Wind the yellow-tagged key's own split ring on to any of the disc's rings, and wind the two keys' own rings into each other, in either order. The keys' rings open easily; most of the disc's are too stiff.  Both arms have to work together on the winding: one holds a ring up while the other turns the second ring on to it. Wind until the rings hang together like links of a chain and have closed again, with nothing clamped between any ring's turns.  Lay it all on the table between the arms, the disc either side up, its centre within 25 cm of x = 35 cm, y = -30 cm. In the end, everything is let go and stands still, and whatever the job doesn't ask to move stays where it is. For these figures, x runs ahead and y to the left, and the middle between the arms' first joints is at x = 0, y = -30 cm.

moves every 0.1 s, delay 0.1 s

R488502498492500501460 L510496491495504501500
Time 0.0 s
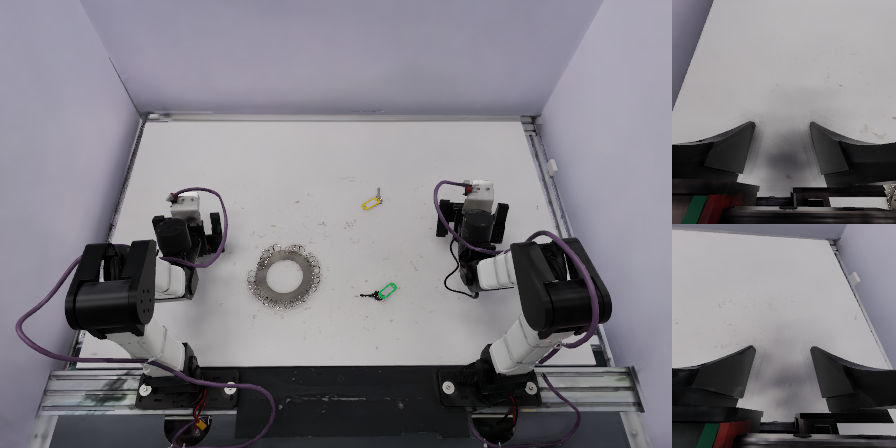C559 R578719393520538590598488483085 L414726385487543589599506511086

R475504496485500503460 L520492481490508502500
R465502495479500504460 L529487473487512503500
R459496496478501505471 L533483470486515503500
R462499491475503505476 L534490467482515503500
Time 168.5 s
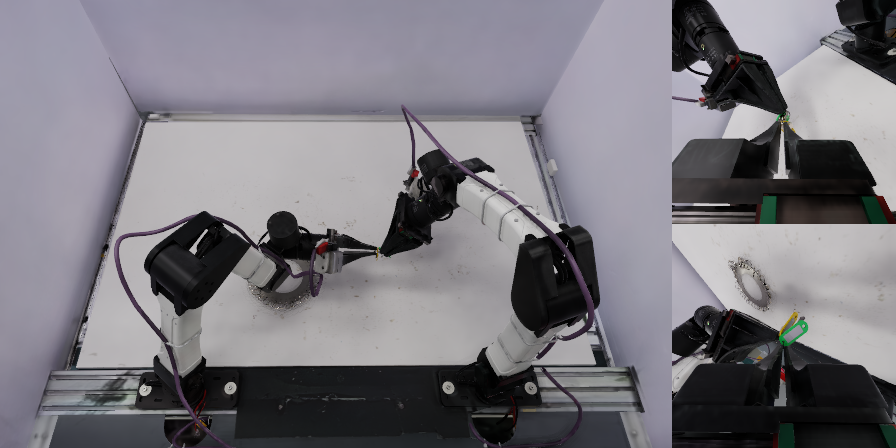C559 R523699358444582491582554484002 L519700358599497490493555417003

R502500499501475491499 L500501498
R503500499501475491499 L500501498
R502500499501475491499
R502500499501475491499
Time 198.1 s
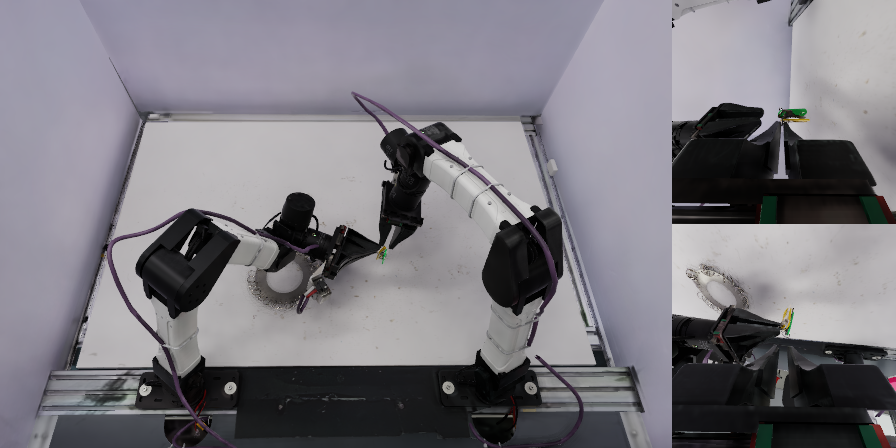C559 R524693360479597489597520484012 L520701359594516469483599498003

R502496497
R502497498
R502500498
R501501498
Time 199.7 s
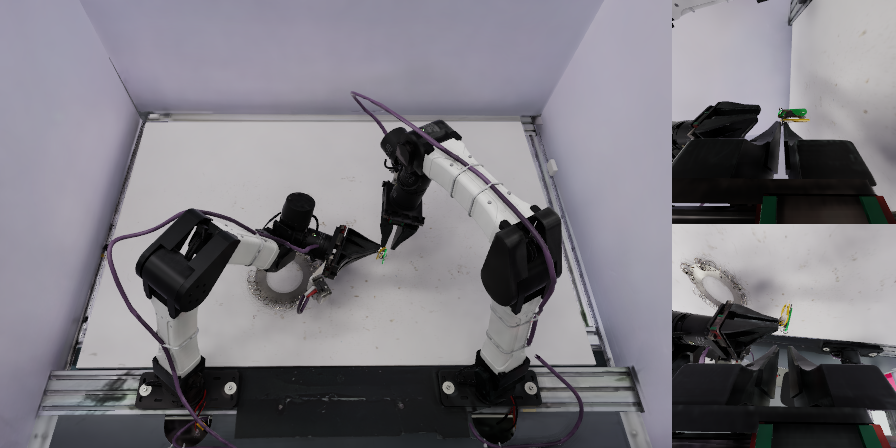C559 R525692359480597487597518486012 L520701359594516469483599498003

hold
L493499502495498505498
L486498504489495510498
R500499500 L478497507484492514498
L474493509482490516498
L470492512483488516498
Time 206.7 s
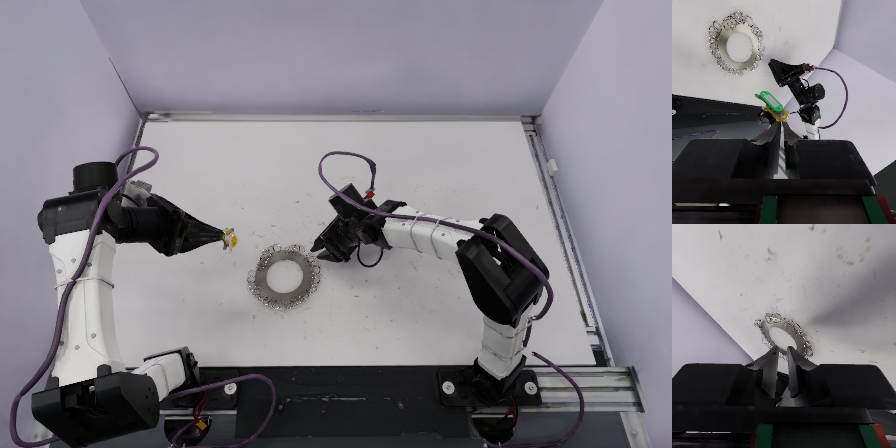C559 R488717367455584530567553449012 L447661346557570543534432564003

R501503499
R502502499
hold
hold
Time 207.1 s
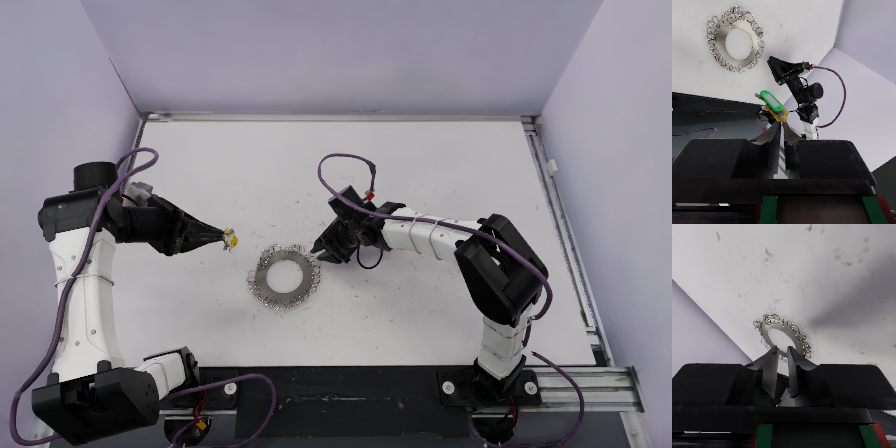C559 R488718367456585530568553449012 L447661346558570543534432565003

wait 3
R497503502
R495507504
R492511506
R490513507
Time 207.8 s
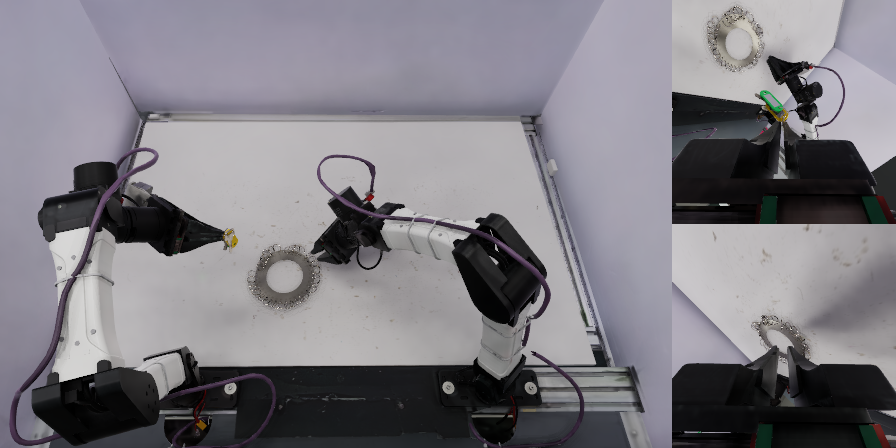C559 R488720367457586529568552448012 L447661346558570543533432565003

R489510508
R487505509
R488498509503500503500
R488497509503500503500
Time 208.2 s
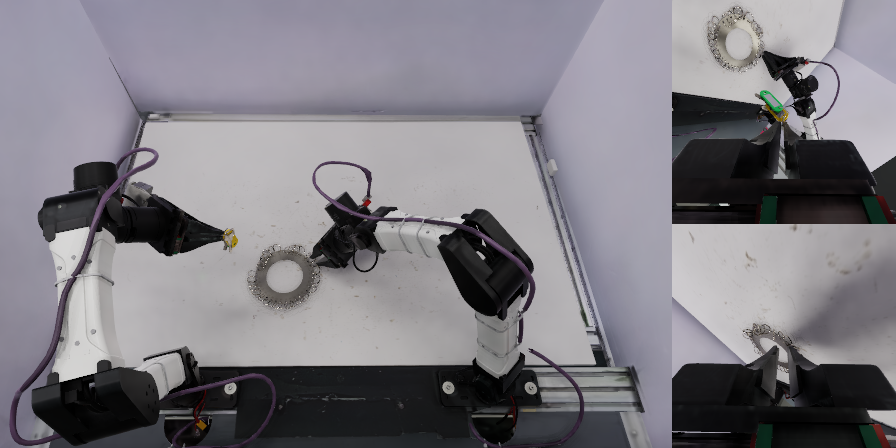C559 R487726367458587527569550447012 L447661346558570543534432565003

R488496510503500503500
R488497510503500502500
R489497510502500502500
R489495509502500502500
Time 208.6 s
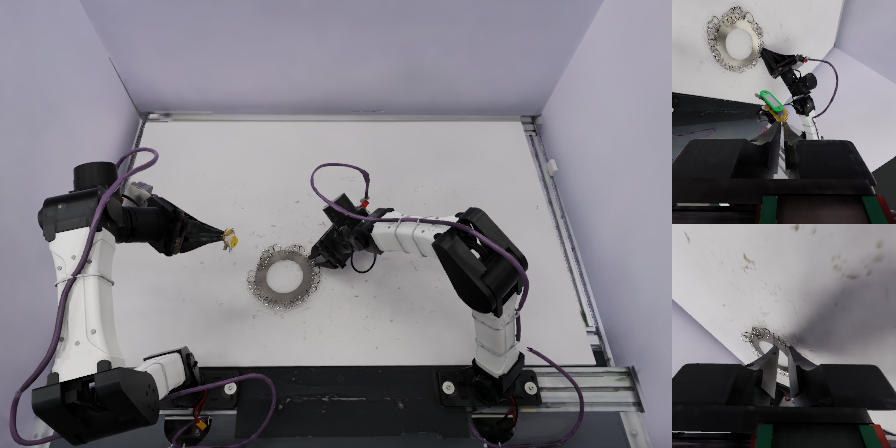C559 R486728368458586528569550448012 L447661346558570543534432565003

R490495508502500502500
R491495508502500502500
R491494507502500502500
R492494507502500502500
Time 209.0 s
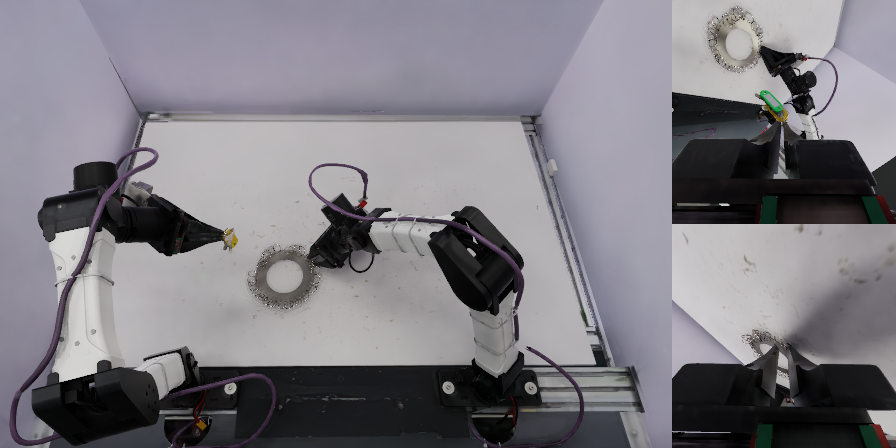C559 R485729369458586528569550448012 L447661346558570543534432565003

R492494506502500502500
R493493506502500502500
R493493506
R493493506
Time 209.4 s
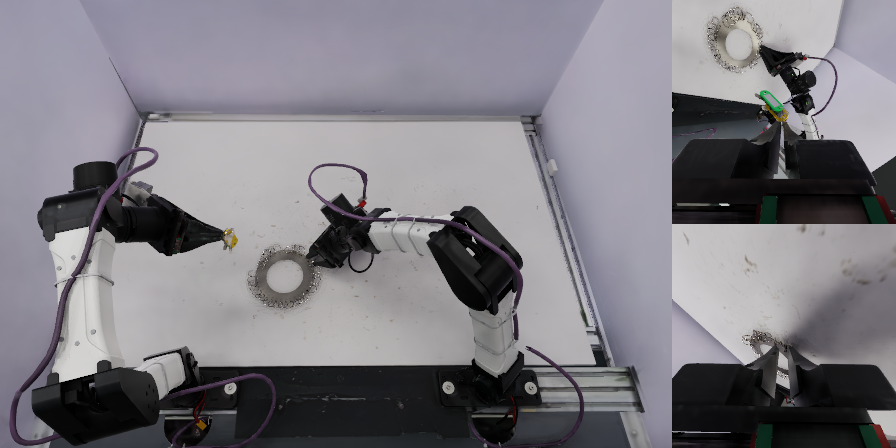C559 R485729369458586528568551448012 L447661346558570543534432565003

R494494505
R496495504
R498497502
R499499501
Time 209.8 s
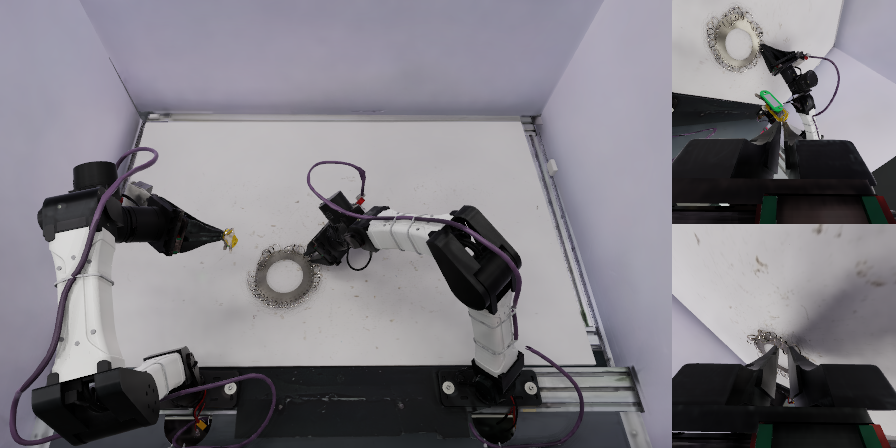C559 R483727370457585529568552448012 L447661346558570543534432565003

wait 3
R502498499
R503495498
R505492496
R506489495
R508486494497498494500
R509482493494496489500
R504481497490494483500
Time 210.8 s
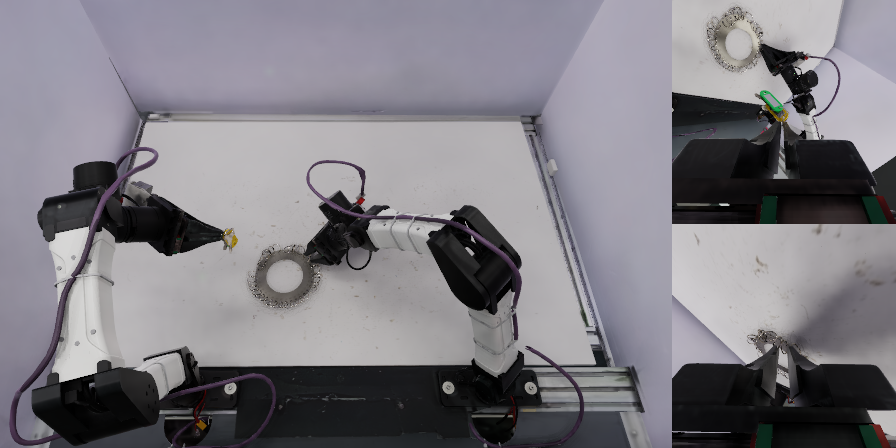C559 R483726370458586528569551448012 L447661346558570543534432565003

R501488498489493480500
R508507491488493480500
R517521482485494478500
R520521480484494477500
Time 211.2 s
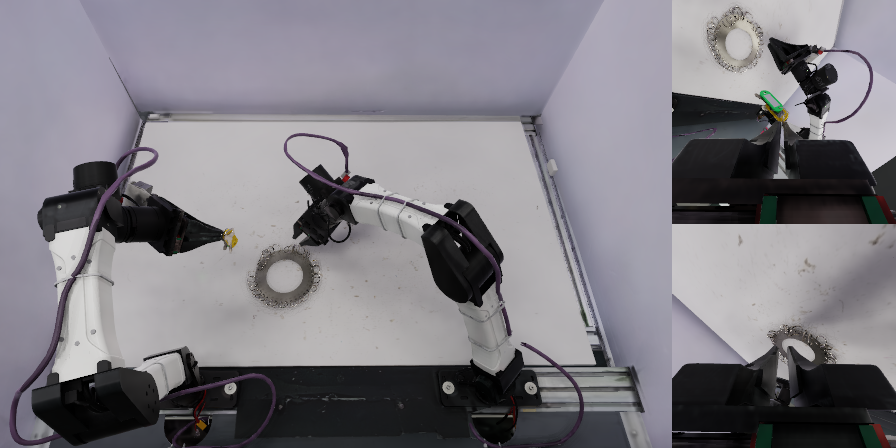C559 R479720374467592521576539448012 L447661346558570543534432565003

R513512488486494479500
R511506490490494483500
R515508486487493480500
R517509485485493476500
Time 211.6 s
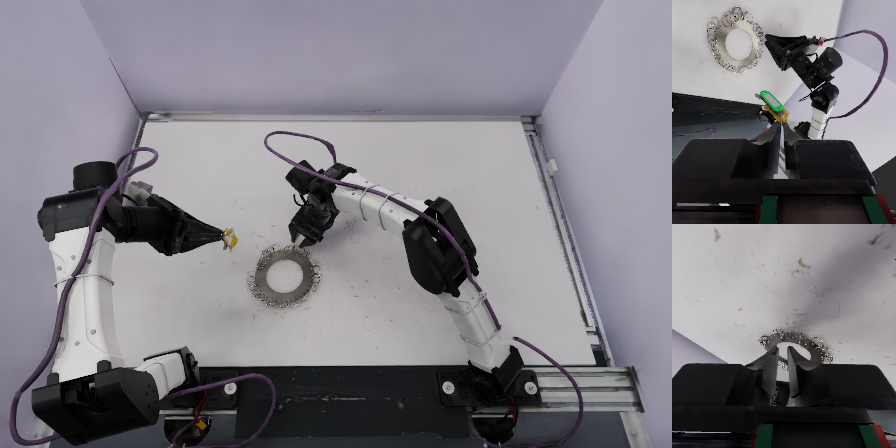C559 R477721375477596514581527448012 L447661346558570543534432565003

R516508487487494480500
R522511482489495483500
R529509475489496486500
R523501482493497490500
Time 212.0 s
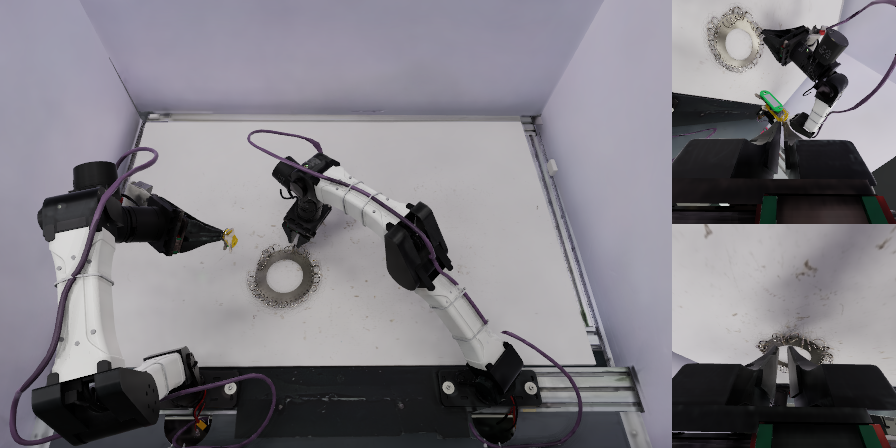C559 R476723375489599505586512450012 L447661346558570543534432565003

R517500487495498493500
R514499490496498494500
R511499491497498496500
R508499494498499497500
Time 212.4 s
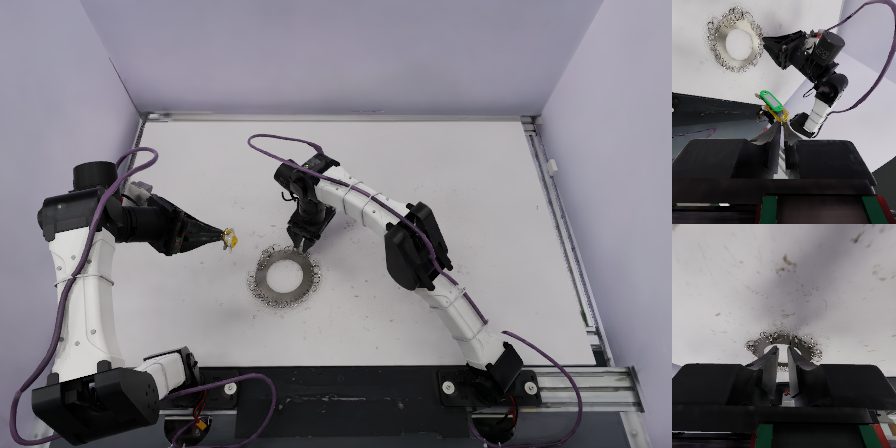C559 R479724373493600502587507451012 L447661346558570543534432565003

R504498497
R502498498
R501498500
R500498500
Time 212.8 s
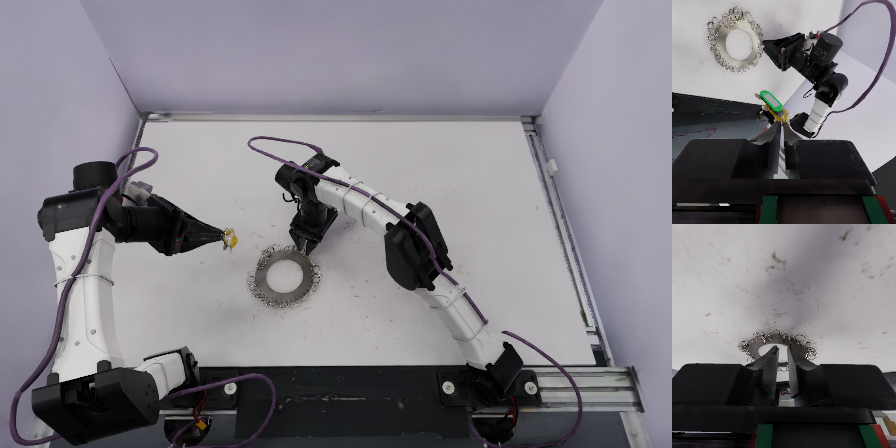C559 R480724372495600501587505452012 L447661346558570543534432565003

R499498501
R499497501
R498495502
R498495502
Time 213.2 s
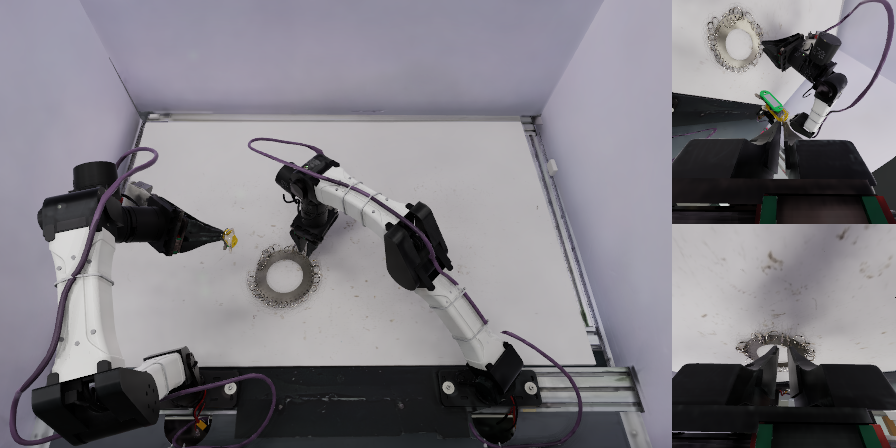C559 R481724372496600500587504452012 L447661346558570543534432565003

R498495502
R498496502
R498496502
R498496502
R498496502
R498497501
R499499501
hold
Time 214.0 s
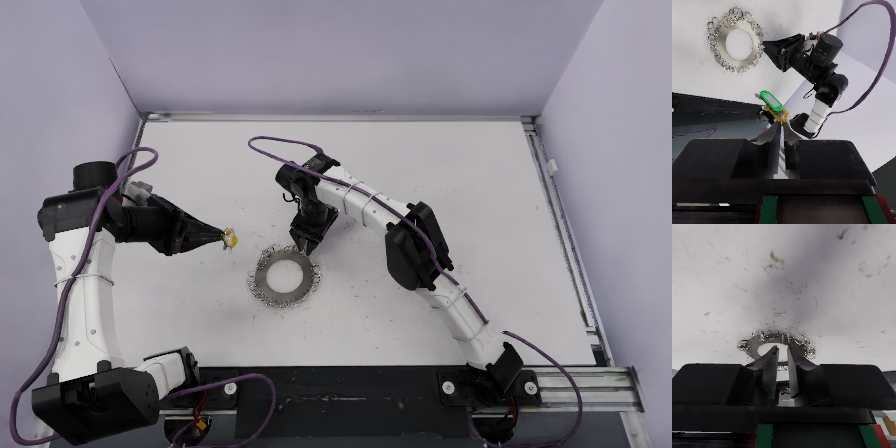C559 R481723372495600501587505452012 L447661346558570543534432565003

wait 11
R499501500
R497502500
R497503501
R496504501
R496506501
R497508500
R497510500
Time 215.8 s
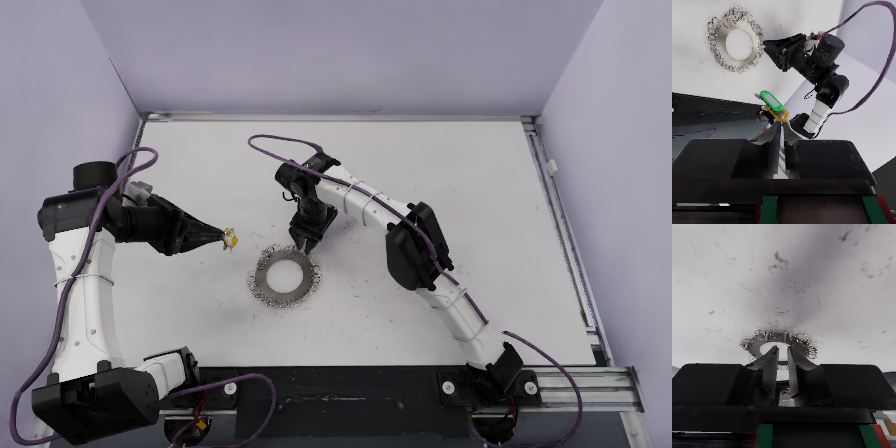C559 R480723372494600502587506452012 L447661346558570543534432565003

R498512500
R498513500
R498514499
R499514499
R500515498
R500515497498500498500
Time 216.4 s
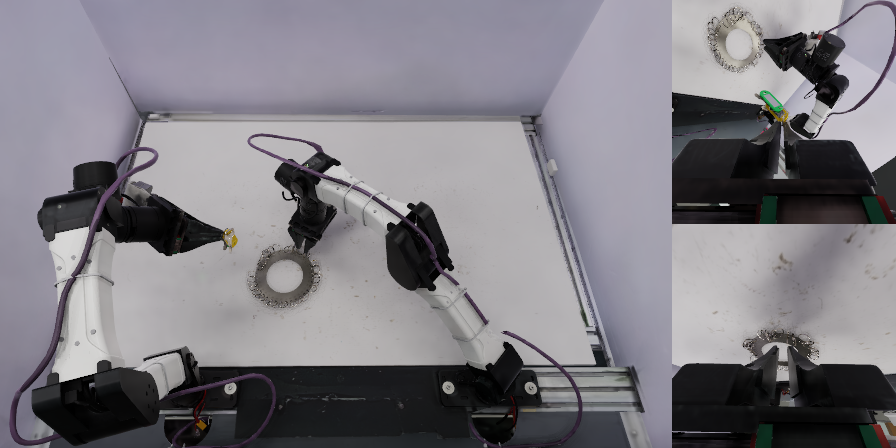C559 R479723373493600503587508452012 L447661346558570543534432565003

R501515497498500498500
R501514497498500498500
R501513497498500498500
R500511497
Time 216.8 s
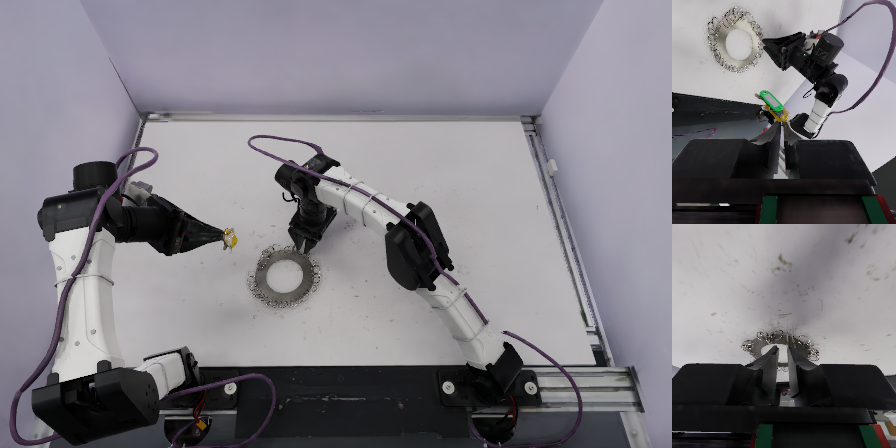C559 R479724373493600502587507452012 L447661346558570543534432565003

R500510498
R501510497
R501510498
R501509499
R501506499
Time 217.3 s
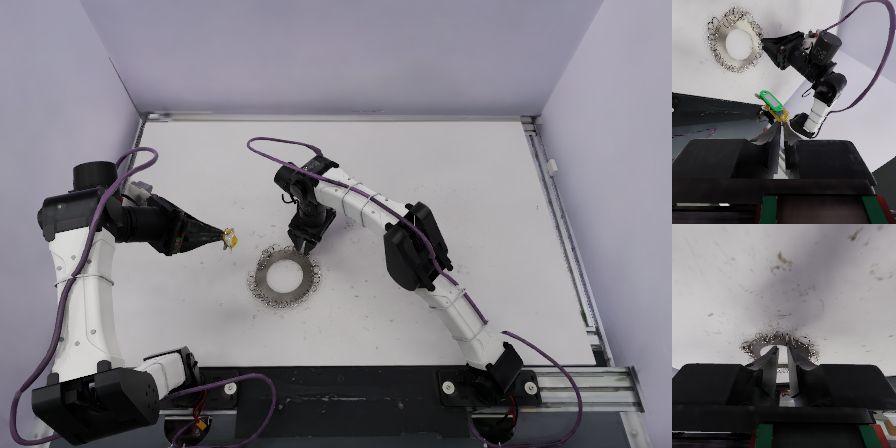C559 R479726372494600501587506452012 L447661346558570543534432565003

hold
R499497501
R499496501
R499496501
R499497501
R499497501
R499497501
R499497501
R499497501
R499497501
R499497501
R499497501
R499497501
R499497501
R499498500
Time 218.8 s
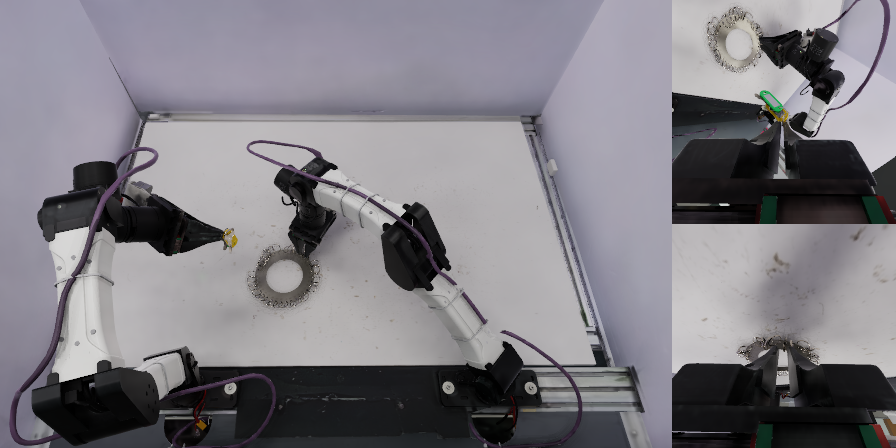C559 R479727372495600501587505452012 L447661346558570543534432565003

R500498500
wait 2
R501499499
R502498499
R502498499
R503498498
R504499498499500500488
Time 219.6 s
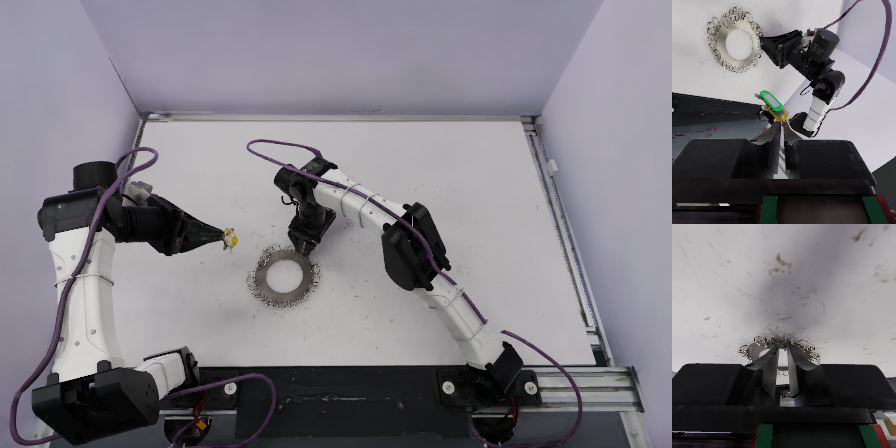C559 R479727372495600501587505452012 L447661346558570543534432565003

R503498498499500500488
R501494500501500501494
R500494501
R500494501
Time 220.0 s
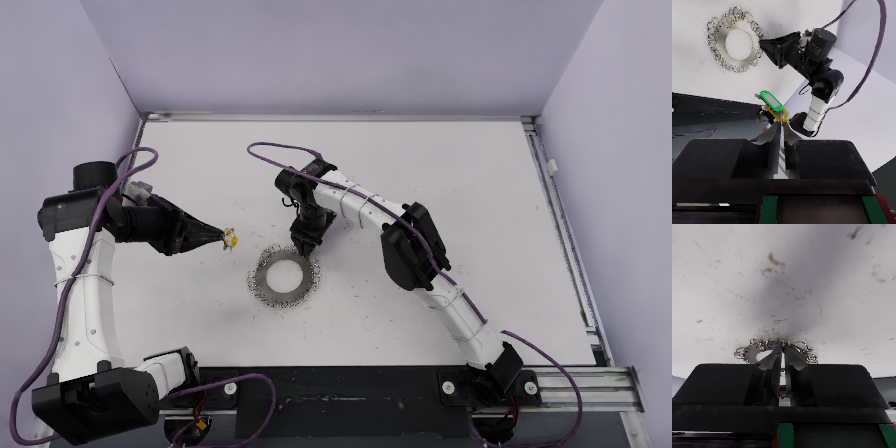C559 R480728372496600500587504452002 L447661346558570543534432565003

R500494501
R500494501
R500494501
R500495501
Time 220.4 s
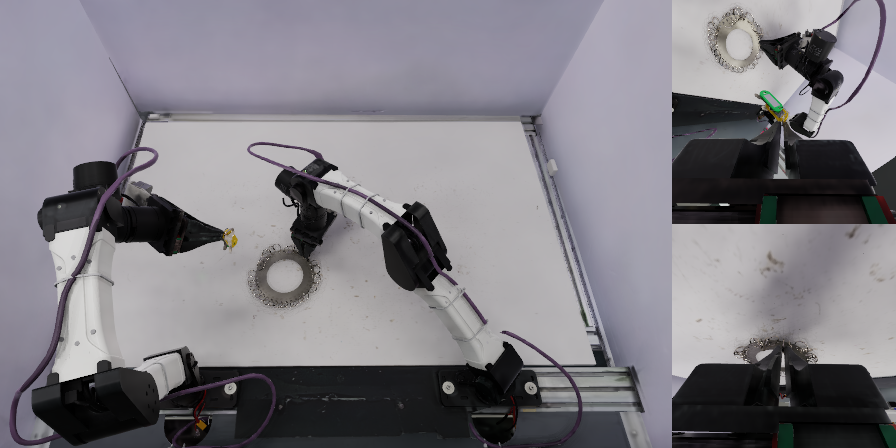C559 R480727371496600500587504452002 L447661346558570543534432565003

R500497501
hold
hold
R500502501
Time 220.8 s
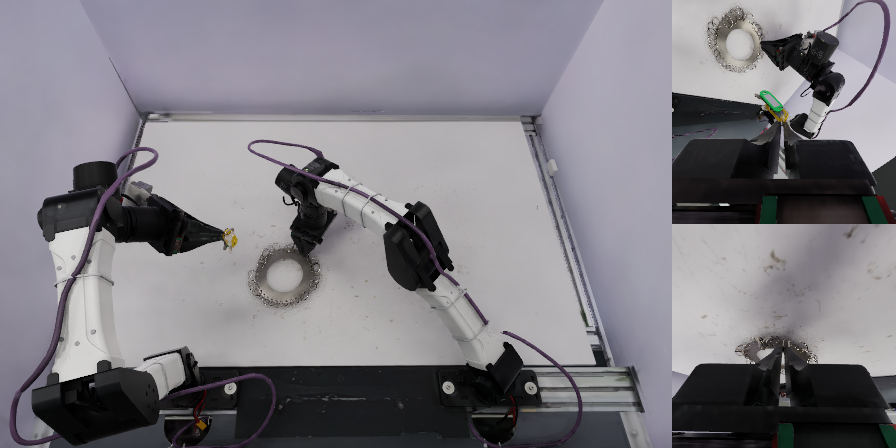C559 R480726372495600501587505452002 L447661346558570543534432565003

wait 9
R500502500
R501503500
R501503500
R501503499
R502503499
R501503499
R501503499
R502504499
R502504499
R502504499499500499514
R502504499499500499507
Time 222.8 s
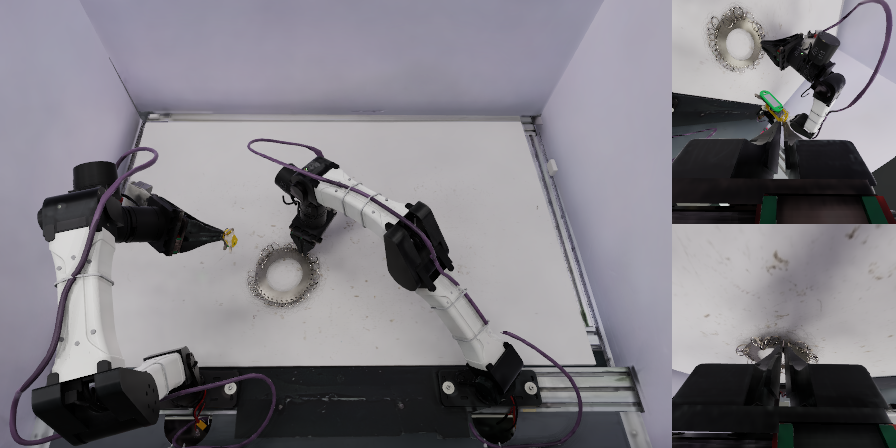C559 R480725372494600502587506452002 L447661346558570543534432565003

R502504499499500499505
R501504499
R501504499
R501504499
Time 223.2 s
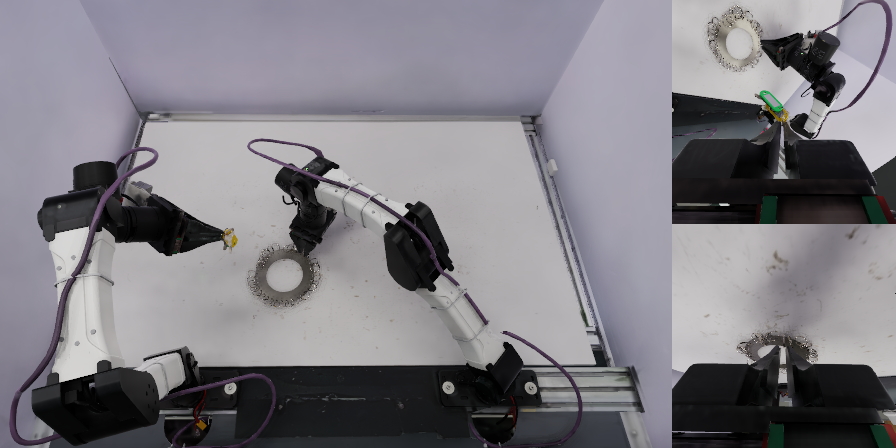C559 R480725372494600501587506452007 L447661346558570543534432565003

R501503499
R500502500
hold
hold
R499498500
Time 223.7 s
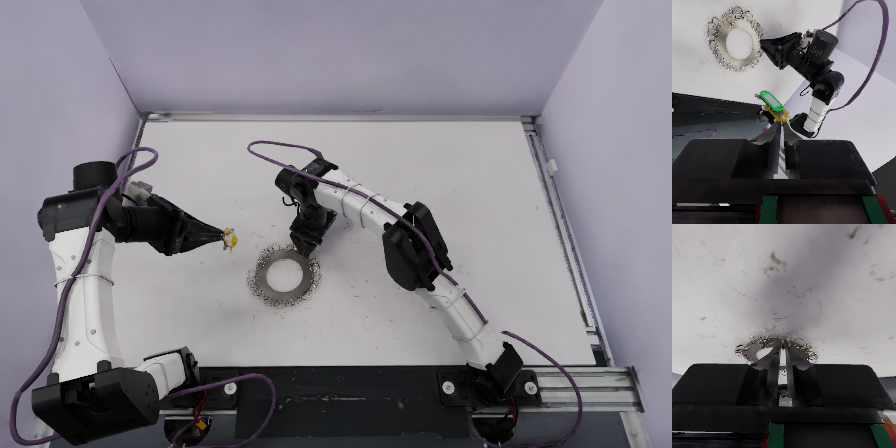C559 R480727372495600500587504452007 L447661346558570543534432565003

R499496501
R499496501
R499496501
R499496501
R499496501
R499496500
R500497500
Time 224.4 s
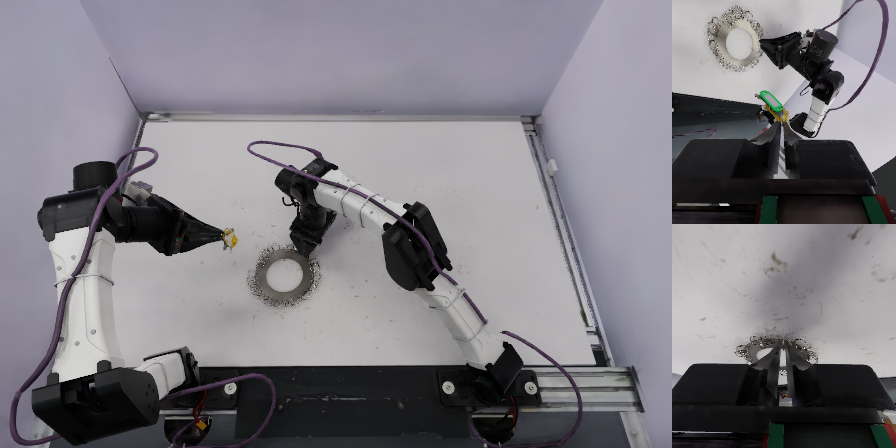C559 R480727372495600501587505452007 L447661346558570543534432565003

R500498500
R500498500
R500498500
R500498500
R500498500
R500498500
R500498500
R500498500
R499498500
R500498500
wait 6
R500498500500500501494
R500498500500500500494
hold
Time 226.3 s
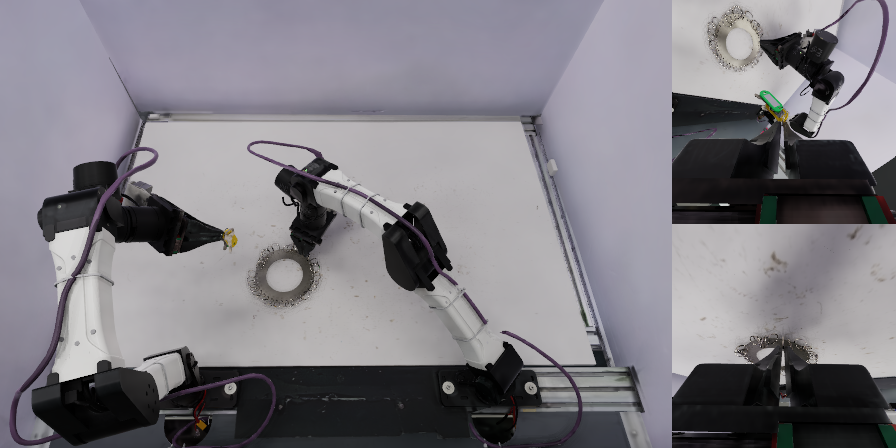C559 R480727372495600501587505452002 L447661346558570543534432565003

R499498499
hold
hold
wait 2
R499499501
